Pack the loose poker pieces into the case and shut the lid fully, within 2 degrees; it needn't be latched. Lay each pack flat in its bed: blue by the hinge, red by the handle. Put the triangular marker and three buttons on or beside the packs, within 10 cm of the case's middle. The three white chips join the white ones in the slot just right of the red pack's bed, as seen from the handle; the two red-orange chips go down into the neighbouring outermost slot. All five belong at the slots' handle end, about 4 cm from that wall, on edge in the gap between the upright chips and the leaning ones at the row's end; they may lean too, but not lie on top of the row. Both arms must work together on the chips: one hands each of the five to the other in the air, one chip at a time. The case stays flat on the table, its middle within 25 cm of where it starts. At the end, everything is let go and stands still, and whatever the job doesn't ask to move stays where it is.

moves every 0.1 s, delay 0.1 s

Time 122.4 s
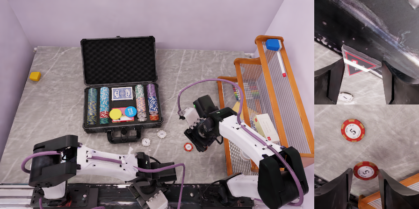C559 R554720339484597516568499573039 L501731296515597481420500440057

L500424510501497497490
L497425519501495495490
L490433525501493497490
L484451533501491499490
L482462537500490500490
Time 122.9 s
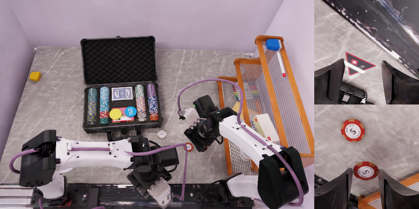C559 R554720339484597516568499573039 L501714302517597483424501435057

L485470532501492498490
L488473533501492497490
L490476535502492495490
L490477540502491495490
L495479529502494494490
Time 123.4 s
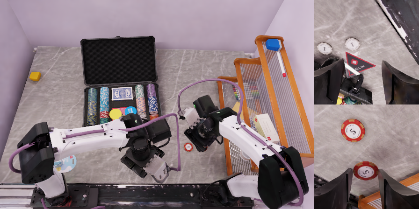C559 R554720339484597516568499573039 L493709318515598485437497422057

L496480529502495495490
L497482530502494495490
L494482539502492495490
L496485532502493496490
L496486531502494496490
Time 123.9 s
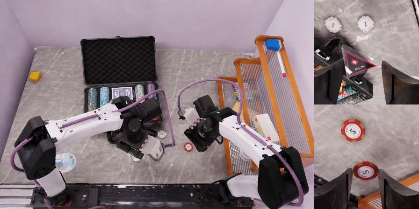C559 R554720339484597516568499573039 L488707330518598488447499415057

L497486531502494497490
L495485540502491496490
L496486533502493496490
L496486532502493497490
L497486532502493497490
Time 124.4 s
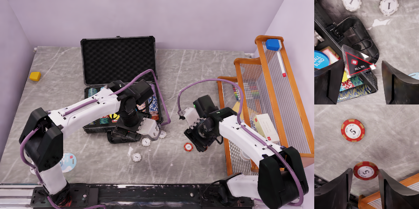C559 R554720339484597516568499573039 L483707345520598491461499408057

L496485541502491496490
L495486533502493497490
L494486532502493497490
L495485531502493497490
L494484539502491497490
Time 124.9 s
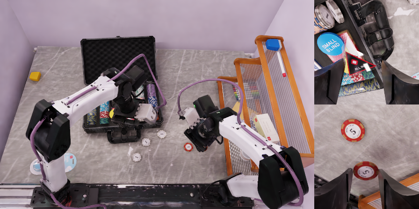C559 R554720339484597516568499573039 L480707358521598493473499404057

L494485532502492497490
L494486531502492497490
L494486530502492498490
L493484539502489498490
L494485532502491498490
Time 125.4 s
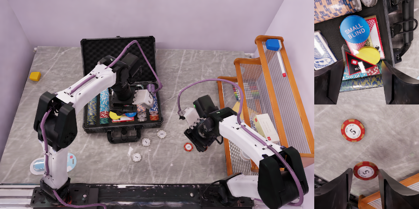C559 R554720339484597516568499573039 L476707372522598496484500401057

L492486531501490498490
L491486529501489498490
L491484537501488498490
L493485528501489498490
L493489523501490499490
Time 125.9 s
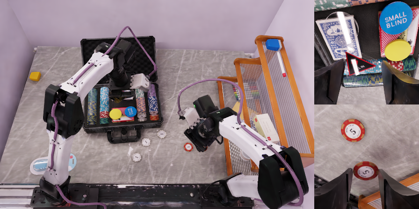C559 R554720339484597516568499573039 L472707386523597500495501400057

L495492516500491499490
L497491518501492499490
L497491518502493498490
L497495510501495499490
L500495504502496499490
